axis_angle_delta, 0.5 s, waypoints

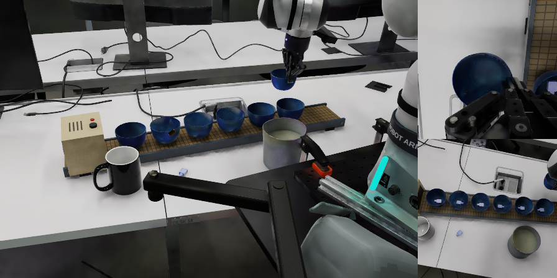R 643 -153 128, 15 -2 -99, -99 7 -15, 4. Camera -384 528 667, 79 -30 -54, -36 -93 0

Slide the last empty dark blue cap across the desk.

position: -19.2 0.2 2.6; rotation: 0.33 -0.85 0.41 1.4; gripper: 0.0
